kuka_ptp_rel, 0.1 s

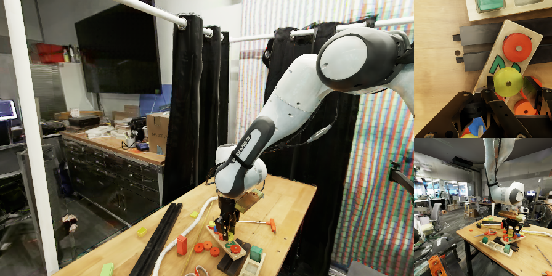R joints -11 32 8 -121 -5 149 -7, 553 -20 67, -8 3 -100, -13 99 4, 35. Camera 136 468 606, 71 -65 -25, -68 -74 -1

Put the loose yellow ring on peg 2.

PTP_REL {A1 0.03, A2 0.23, A3 -0.07, A4 0.23, A5 -0.04, A6 0.05, A7 0.01}
GRIP(0.1)
